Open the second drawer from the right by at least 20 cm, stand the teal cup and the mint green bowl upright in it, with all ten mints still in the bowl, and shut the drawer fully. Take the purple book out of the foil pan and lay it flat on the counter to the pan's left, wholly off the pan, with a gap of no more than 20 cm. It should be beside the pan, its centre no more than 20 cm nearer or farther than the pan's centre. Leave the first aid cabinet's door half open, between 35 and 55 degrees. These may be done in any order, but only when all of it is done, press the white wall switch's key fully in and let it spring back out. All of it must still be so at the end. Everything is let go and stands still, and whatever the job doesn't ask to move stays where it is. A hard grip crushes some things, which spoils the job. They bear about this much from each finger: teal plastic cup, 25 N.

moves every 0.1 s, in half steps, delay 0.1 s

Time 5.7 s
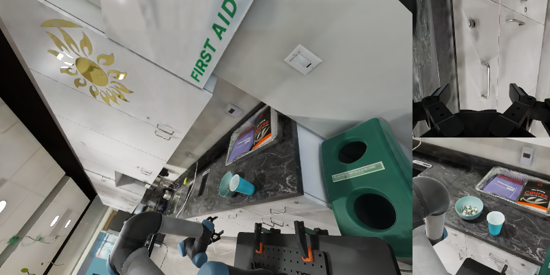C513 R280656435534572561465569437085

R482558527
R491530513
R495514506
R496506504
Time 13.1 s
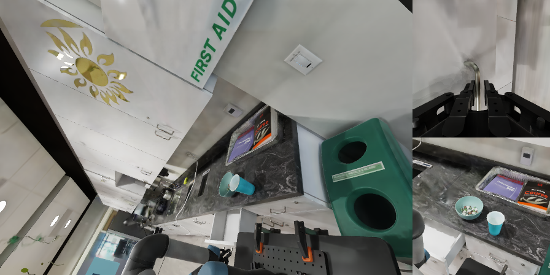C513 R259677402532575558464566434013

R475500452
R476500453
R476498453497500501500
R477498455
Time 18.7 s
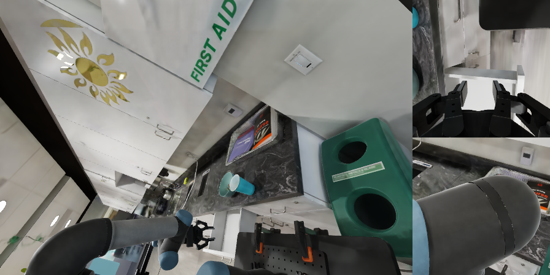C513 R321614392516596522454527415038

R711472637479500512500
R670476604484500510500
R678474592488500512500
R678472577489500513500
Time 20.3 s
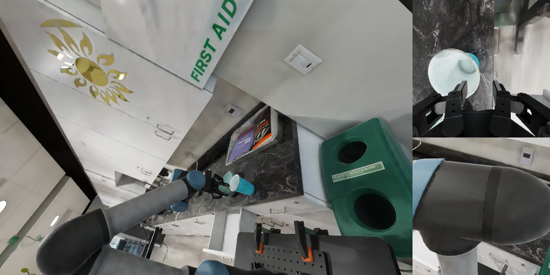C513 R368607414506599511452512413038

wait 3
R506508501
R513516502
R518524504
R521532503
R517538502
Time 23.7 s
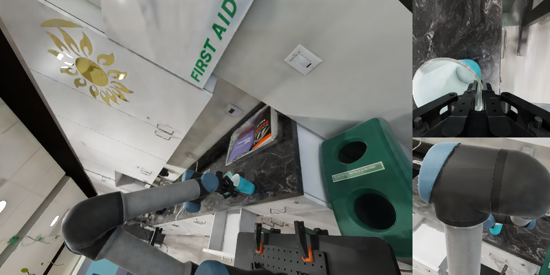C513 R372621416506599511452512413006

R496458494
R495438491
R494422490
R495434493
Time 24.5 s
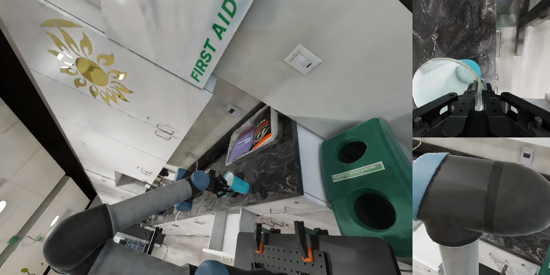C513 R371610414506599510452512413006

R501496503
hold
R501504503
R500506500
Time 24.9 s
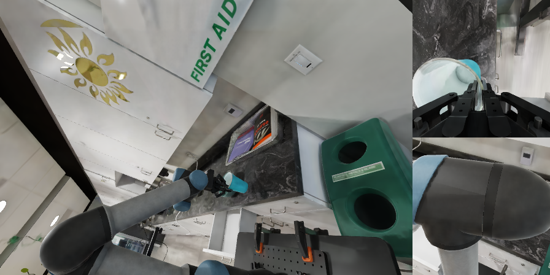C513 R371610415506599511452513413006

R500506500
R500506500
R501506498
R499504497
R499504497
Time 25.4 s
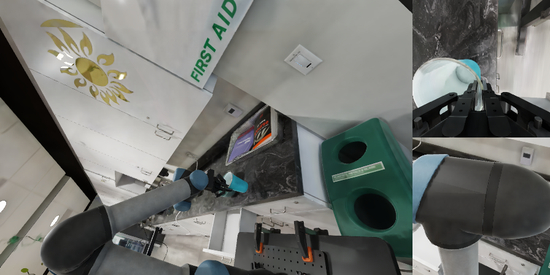C513 R371610415506599511452513413006

hold
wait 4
R487500498
R477500497
R465502494
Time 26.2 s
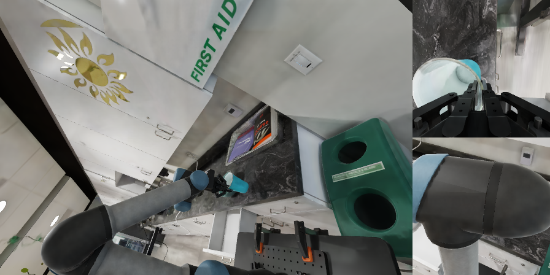C513 R370611414506599511452512413006

R459502493
R454502493
R453502495
R452502494
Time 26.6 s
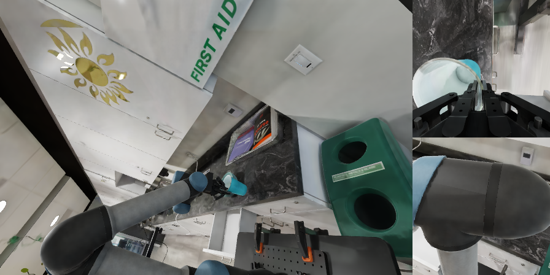C513 R365611414506599510452512413006

R453504495
R452504494
R452504494
R452504494
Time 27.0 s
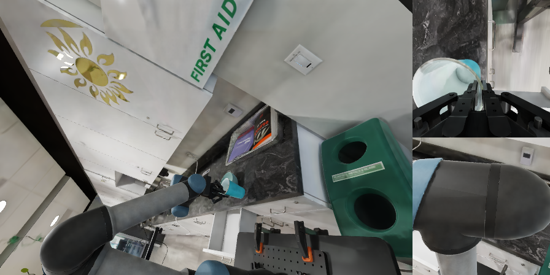C513 R359611413506599510452512413006

R452504494
R453504495
R453504495
R451504496
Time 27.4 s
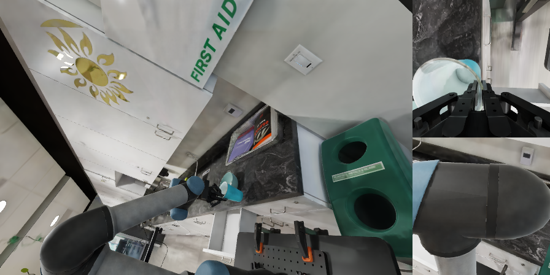C513 R353612412506599510452512413006

R453502497
R452502498
R452500498
R452500498
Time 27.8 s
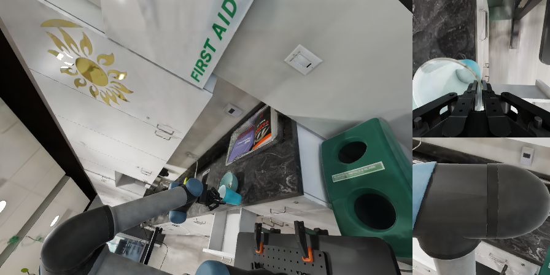C513 R348613411506599510452512413006

R452500498
R452500498
R452502498
R452502498
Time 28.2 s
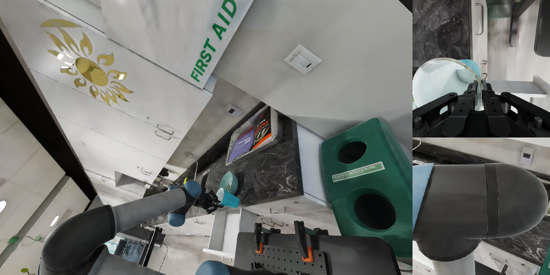C513 R342613410506599510452512413006

R452502498
R452502498
R452500498
R452500498
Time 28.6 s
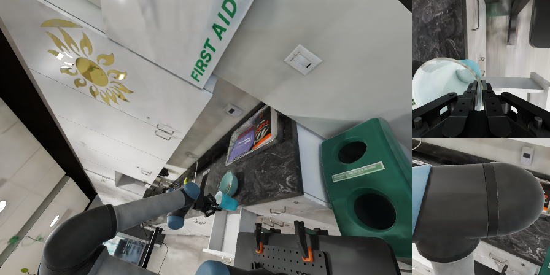C513 R336614409506599510452512413006

R452500498
R452502498
R451504500
R451506500
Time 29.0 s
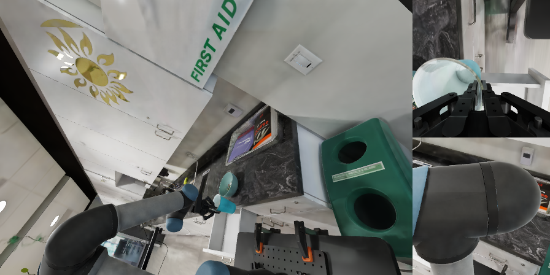C513 R331614408506599510452512413006

R453506501
R454510502
R454512504
R454514504
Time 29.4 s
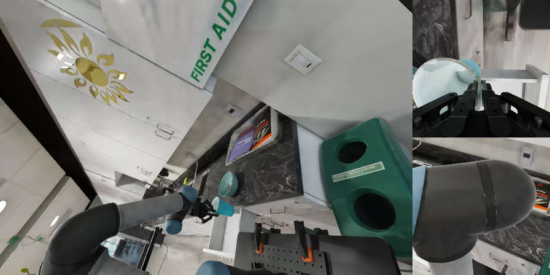C513 R324616408507599510452512413006

R455512505
R456514507
R456516507
R457518510
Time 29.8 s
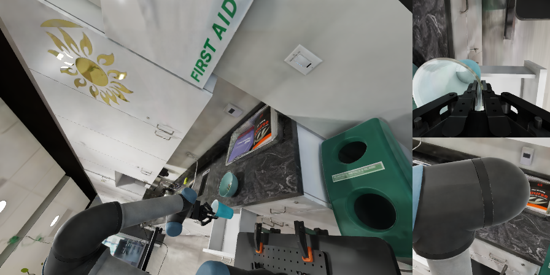C513 R320618408507599510452512413006

R458520508
R457522510
R459522511
R459524511
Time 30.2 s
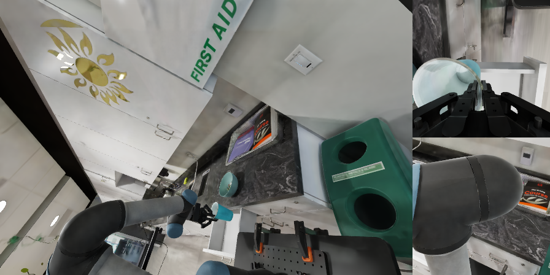C513 R314621409507599510452512413006

R459524511
R459524511
R459524511
R457524510
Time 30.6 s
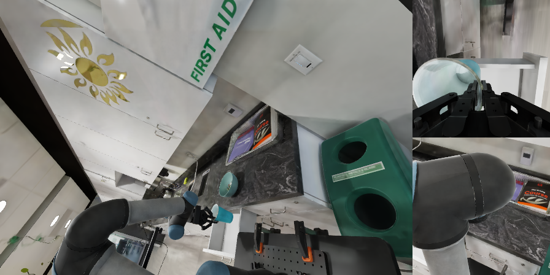C513 R310624409507599510452512413006

R459524511
R459524511
R459526511
R457526510
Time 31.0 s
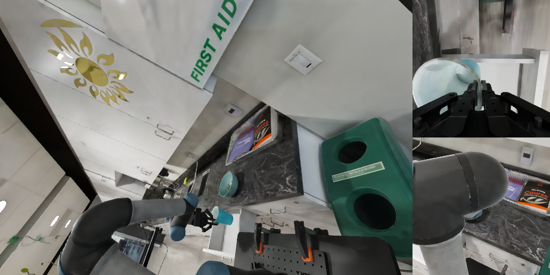C513 R305627410507599510452512413006

R459526511
R459528511
R462528510
R463530511
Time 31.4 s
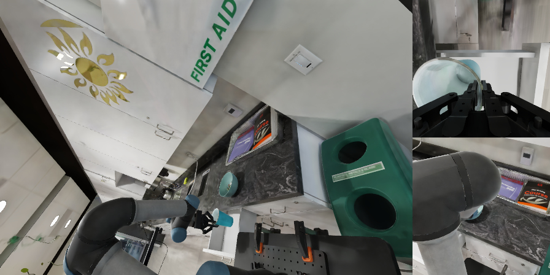C513 R301630411507599510452512413006

R466528510
R471532510
R473536509
R476538508
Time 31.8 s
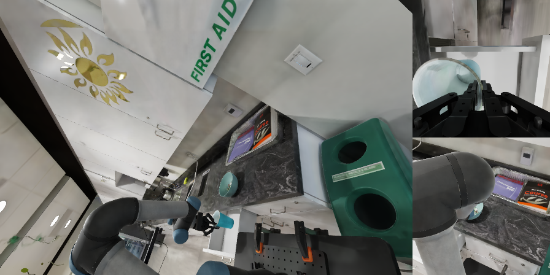C513 R297634411507599510452512413006

R479536507
R483538507
R486540506
R488542505
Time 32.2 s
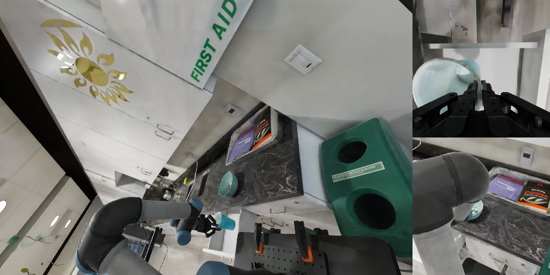C513 R295640412507599510452512413006

R491542505
R491544505
R493544505
R493546505
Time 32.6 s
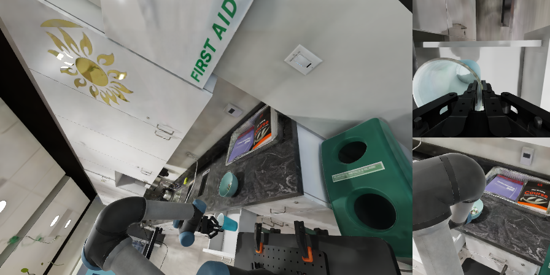C513 R294645412507599510452512413006

R495546506
R496546504
R496546504
R496548504
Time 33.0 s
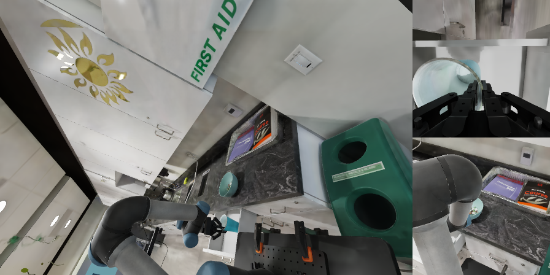C513 R294650412507599510452512413006

R496546504
R494546504
R494546504
R494548504
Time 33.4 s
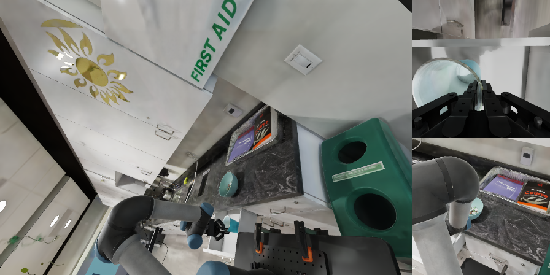C513 R294656412507599510452512413006

R496548504
R496548504
R496546504
R496542504
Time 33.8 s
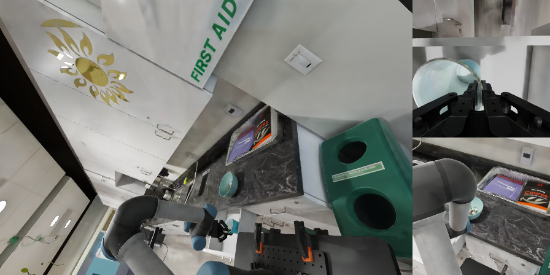C513 R294662412507599510452512413006

R496538504
R496532504
R496526504
R496518504502500501532
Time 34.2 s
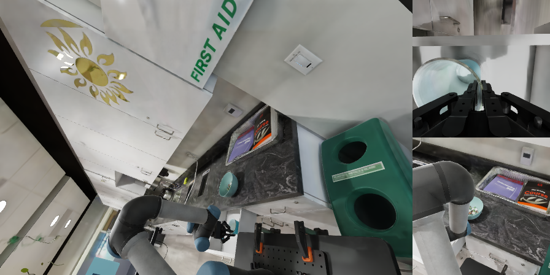C513 R293666412507599510452512413006

R496510504502500501532
R497506505502500501532
R497502505502500501532
R497500505502500501523
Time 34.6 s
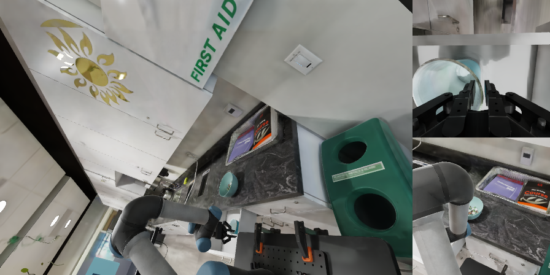C513 R293668412506599510452512413031

R497500505502500501507
R498500504
hold
hold
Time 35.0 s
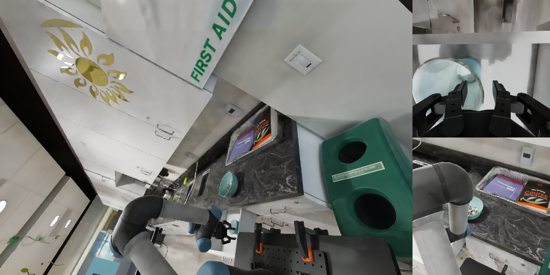C513 R293668412506599511452513413038

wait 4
R499492497
R499484497
R497468496
R498452495
R500426496500496500500
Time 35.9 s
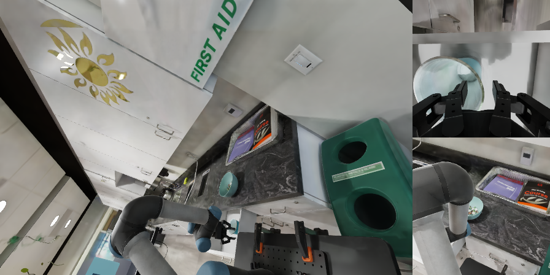C513 R293666412506599511452513413038

R504404496500494500500
R520374501500480500500
R537350507502470501500
R552332512502460501500
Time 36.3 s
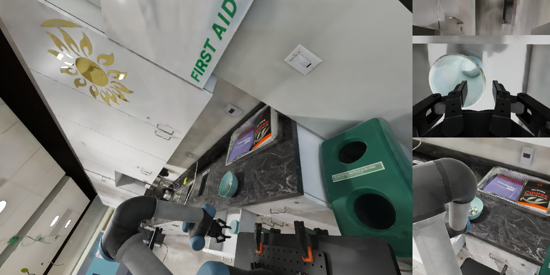C513 R294654412506599511456513411038

R544366510502466501500
R550360511504462502500
R547378510504466502500
R544384510502466501500
